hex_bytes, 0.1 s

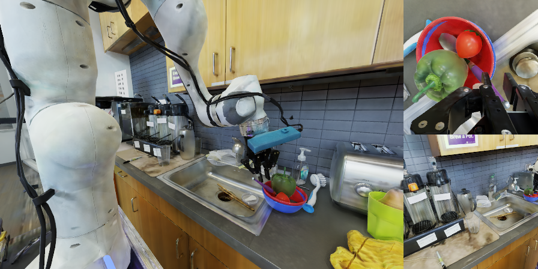R 215 249 455, 26 97 3, -96 26 -13, 22. Camera 367, 0 19 98, 100 2 0

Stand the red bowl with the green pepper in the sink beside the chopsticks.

82880683C7FE7E1792BF6
